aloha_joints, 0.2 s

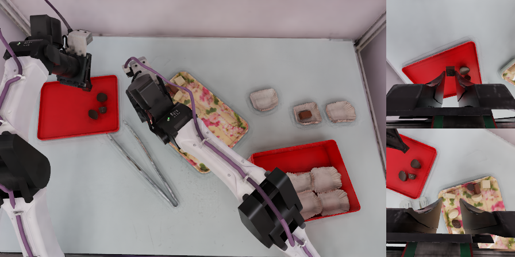R joints 45 145 127 -23 11 9, 477 133 73, 67 39 -64, 50 -86 0, 47. L joints 6 143 132 -57 6 15, 543 345 57, 39 -8 -92, -20 -98 0, 23. Camera 161 0 750, 33 1 -94, 2 -100 0
[0.097, 2.499, 2.304, -0.994, 0.108, 0.269, 0.28, 0.793, 2.533, 2.214, -0.400, 0.199, 0.163, 0.56]

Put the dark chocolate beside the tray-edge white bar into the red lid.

[0.091, 2.535, 2.309, -0.961, 0.107, 0.266, 0.15, 0.793, 2.605, 2.276, -0.395, 0.222, 0.194, 0.57]
